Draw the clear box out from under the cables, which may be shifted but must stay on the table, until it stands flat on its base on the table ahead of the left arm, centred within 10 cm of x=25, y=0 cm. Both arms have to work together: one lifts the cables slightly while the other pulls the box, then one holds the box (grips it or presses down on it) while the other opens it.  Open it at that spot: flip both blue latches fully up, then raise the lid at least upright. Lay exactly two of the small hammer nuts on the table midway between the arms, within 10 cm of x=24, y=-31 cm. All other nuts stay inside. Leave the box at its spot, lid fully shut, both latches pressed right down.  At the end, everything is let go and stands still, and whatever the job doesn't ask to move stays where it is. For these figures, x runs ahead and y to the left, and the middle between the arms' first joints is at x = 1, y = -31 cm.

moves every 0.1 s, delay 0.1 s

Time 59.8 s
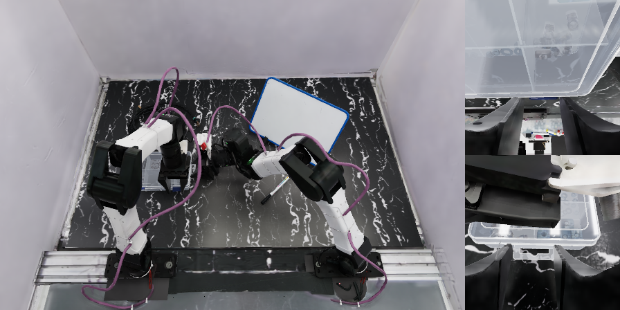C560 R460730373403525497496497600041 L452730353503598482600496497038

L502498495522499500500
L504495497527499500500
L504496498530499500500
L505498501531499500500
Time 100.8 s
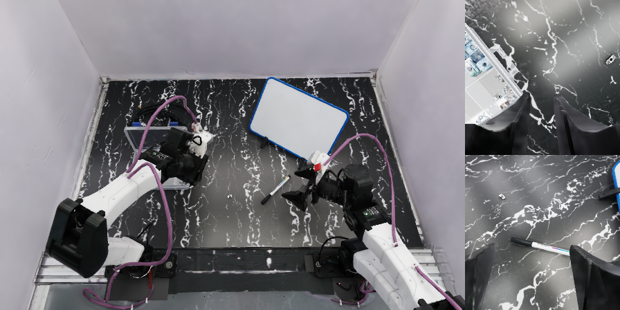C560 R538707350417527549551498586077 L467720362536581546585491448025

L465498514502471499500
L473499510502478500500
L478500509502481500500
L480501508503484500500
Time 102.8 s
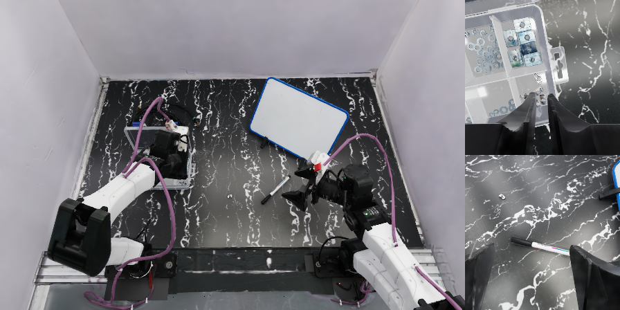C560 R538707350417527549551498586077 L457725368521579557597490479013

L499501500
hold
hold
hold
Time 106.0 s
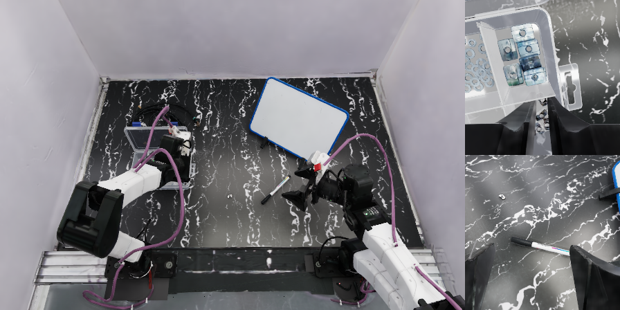C560 R538707350417527549551498586077 L457735371521579557597489479012

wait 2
L499501499499500501487
L499501499499500501487
L499499500499500501492
L499499500499500501492
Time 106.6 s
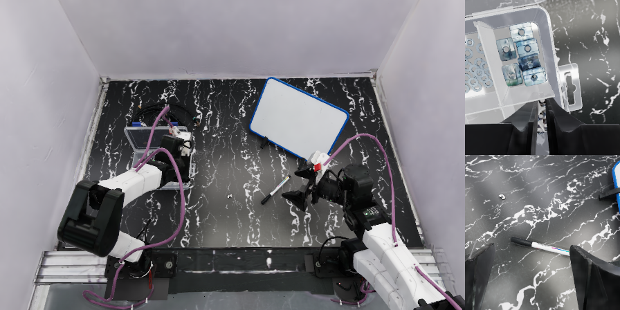C560 R538707350417527549551498586077 L458736370521580557597489479008

L499499500499500501492
hold
hold
hold
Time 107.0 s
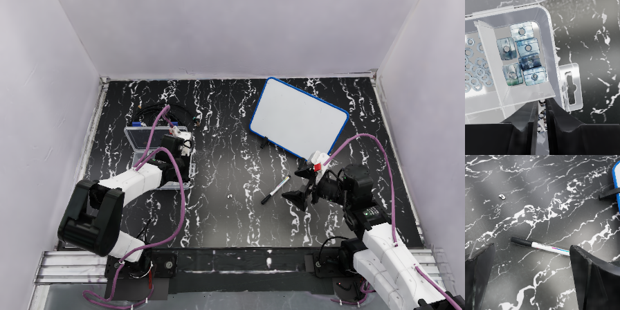C560 R538707350417527549551498586077 L457736370520581556597490479008

hold
hold
L501496502502500499492
L501493503503500499492
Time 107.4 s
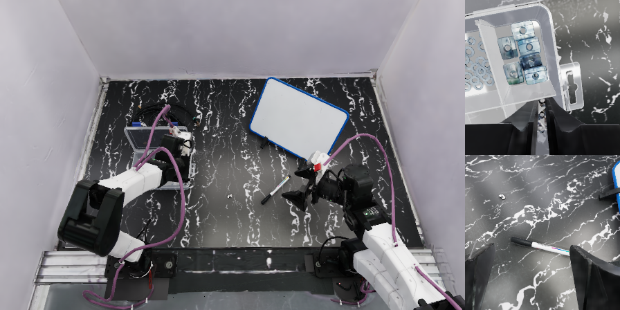C560 R538707350417527549551498586077 L457736370520581555597490479008

L502490503504500499492
L502487504505500498492
L501487504505500498492
L502487504505500498492
L502488505505500498492
L503489505505500498492
L502490505505500498492
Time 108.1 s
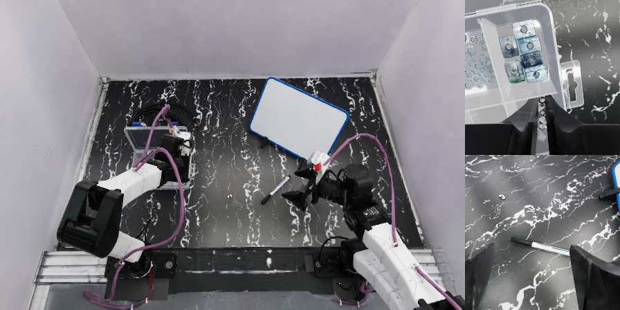C560 R538707350417527549551498586077 L457735370520581556597491479008

L502490505505500498492
L502490505505500498492
L502494504503500498492
L502497503
L502500502
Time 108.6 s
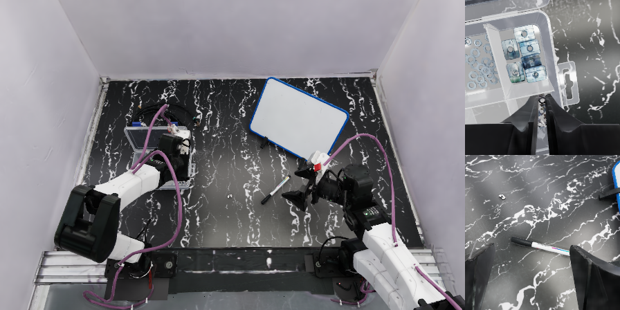C560 R538707350417527549551498586077 L457733371520579558597490479008

L502500502
L502500502
hold
hold
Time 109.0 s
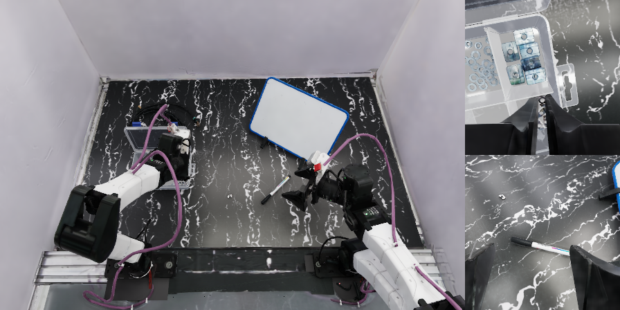C560 R538707350417527549551498586077 L457732371521578559597490479008

hold
L500502499
L500502499
L500502499
L500502499
L500502499
L500502499
L500502499
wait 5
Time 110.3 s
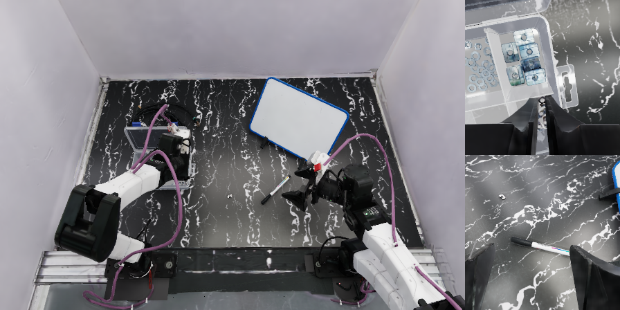C560 R538707350417527549551498586077 L457732371521578559597490479008

hold
L499496498
L498491496
L495478492
L493465487
L494460487501501500493
L496461490501502500493
L501477490499506501493
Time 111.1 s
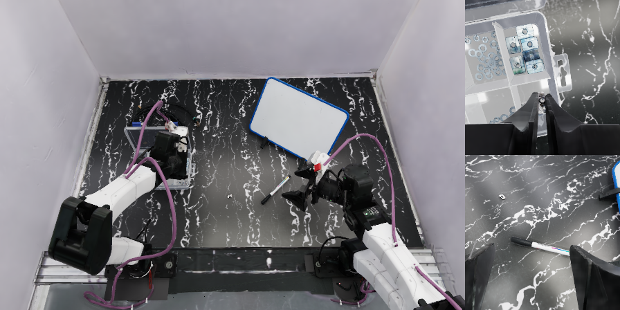C560 R538707350417527549551498586077 L457725370522577561597490479008

L505490489497511503493
L514495489498517503493
L521495491499523503493
L528494493501527503493
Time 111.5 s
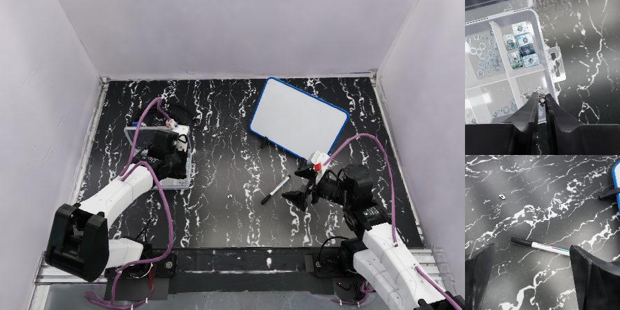C560 R538707350417527549551498586077 L458722368525577558595491471007

L530495494501529503493
L530497494501530503493
L530497494501531503493
L531496495501531503493
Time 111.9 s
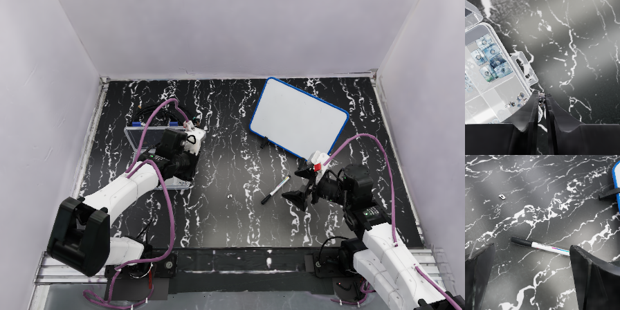C560 R538707350417527549551498586077 L466722366538578550585493447007

L531496494501532502493
L531496493501532502493
L530497491501532502493
L530497490501532502493
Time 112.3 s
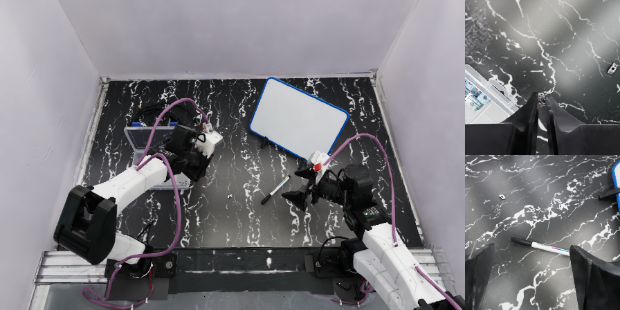C560 R538707350417527549551498586077 L475723366549578539567496426007

L530497490500532502493
L529498490500531502493
L528498490500530502493
L526504488499525502493
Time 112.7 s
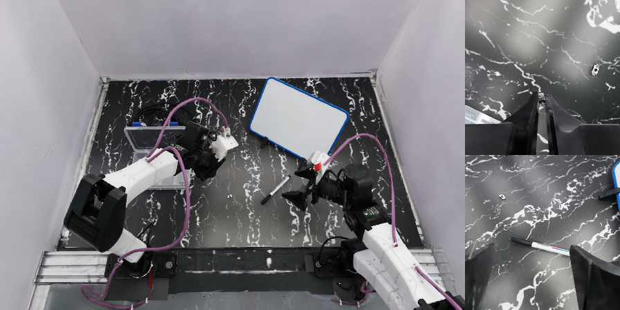C560 R538707350417527549551498586077 L483723365556579526544498410007

L524508488499521502493
L521515488498514501493
L518517490498510500493
L517514494500506499493
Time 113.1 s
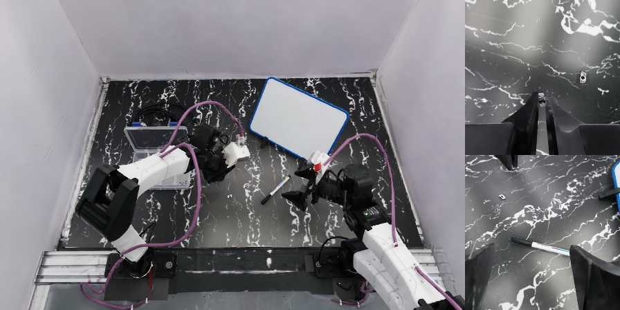C560 R538707350417527549551498586077 L490727362557581515527498404007

L514510497500504498493
L511510496500503498493
L507512495
L505513494
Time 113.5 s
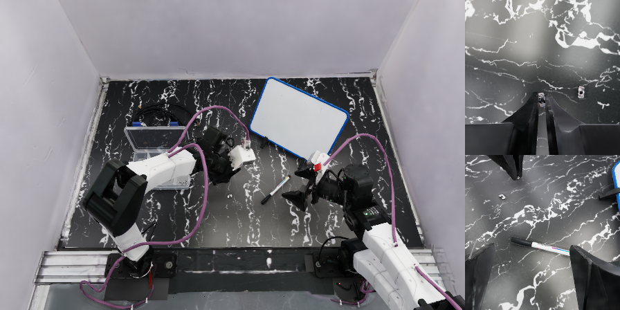C560 R538707350417527549551498586077 L494730363559580514524500403007

L504514492
L503512492
L502512493
L501513493
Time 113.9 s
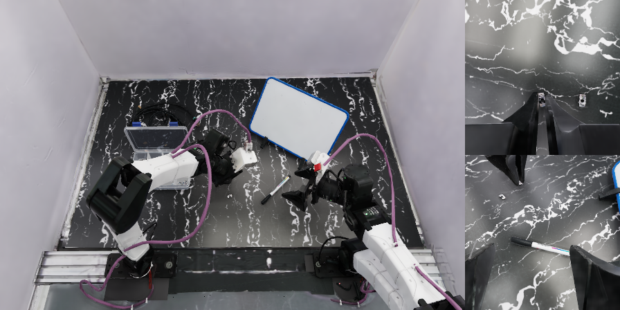C560 R538707350417527549551498586077 L495733363559579514522500403007

L500512493
L499511492497500501493
L499507492
L499505493
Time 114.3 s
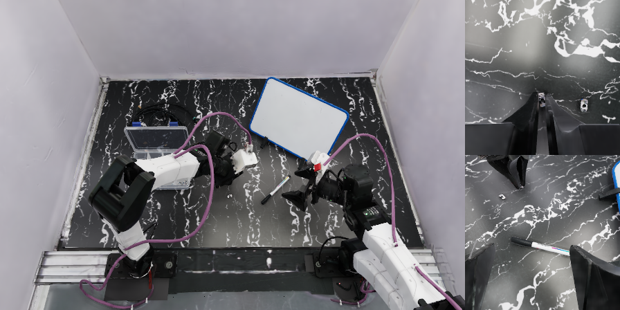C560 R538707350417527549551498586077 L496735363559579514522500403007

L498505492
L498505492497500501493
L498505493
L498503495
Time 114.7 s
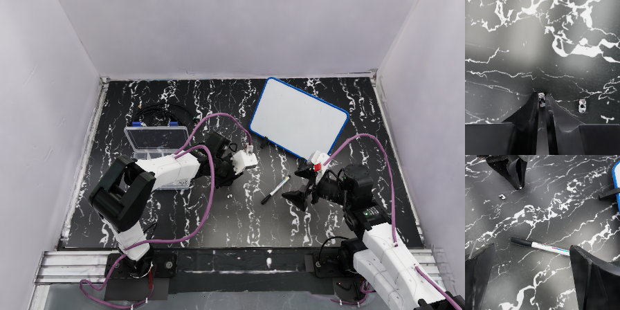C560 R538707350417527549551498586077 L495735362559580513522499403007

L499502497
L499501498
L499501498
L499501498
hold
L500500499499500500519
L500500499499500500519
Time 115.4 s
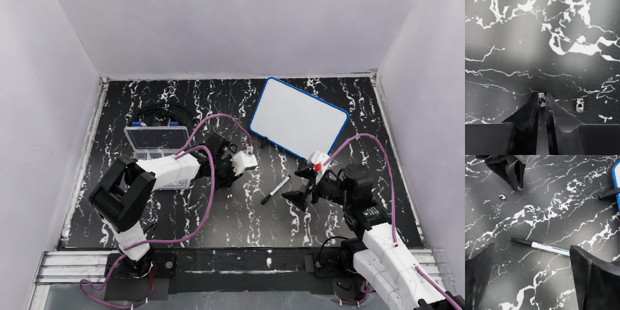C560 R538707350417527549551498586077 L495736361559580513523499403008

L500500499499500500517
hold
hold
hold
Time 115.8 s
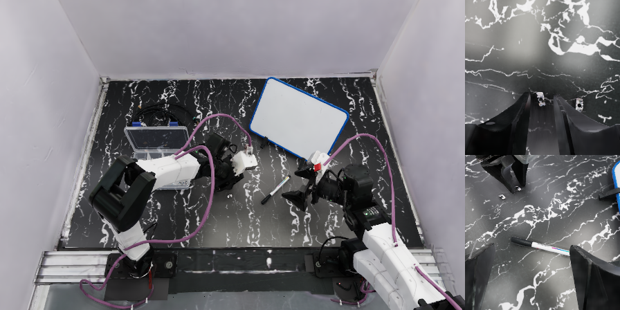C560 R538707350417527549551498586077 L495736361559580512522498403025

hold
L499494501
L499489501
L497474503
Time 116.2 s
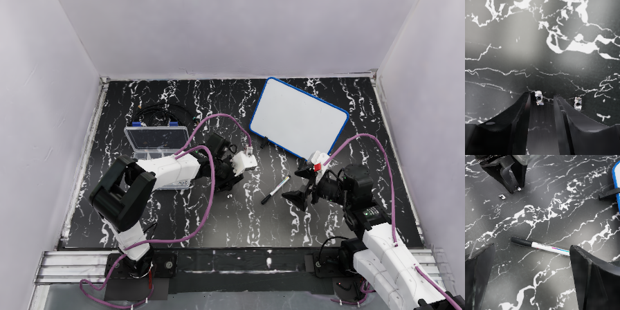C560 R538707350417527549551498586077 L495736360558581511522497403025

L496457505
L492440513505501501500
L487428520508502503500
L477429527510504509505
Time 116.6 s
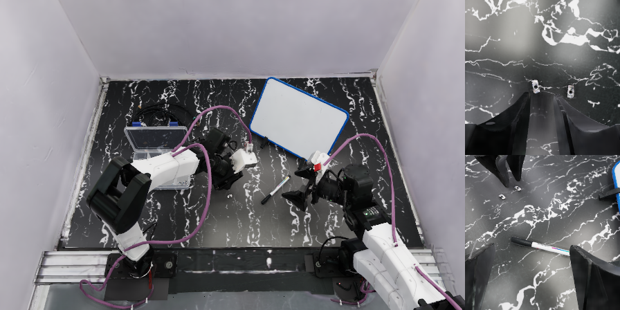C560 R538707350417527549551498586077 L494729361557582509522495403025

L466437529511505516505
L456445530511506523500
L449451531511506528500
L447456532510507531500
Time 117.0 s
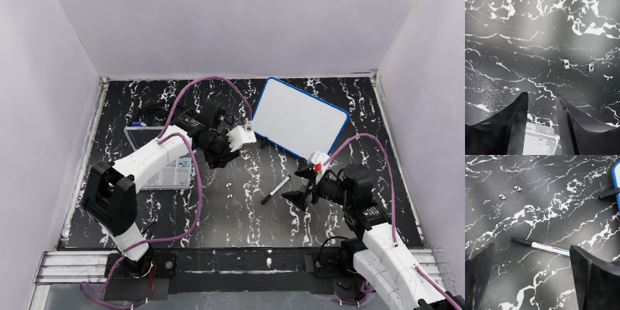C560 R538707350417527549551498586077 L489709371550585516519507402030

L444460533510507533500
L440461531509507533500
L437460531510507532500
L435468525508506528500
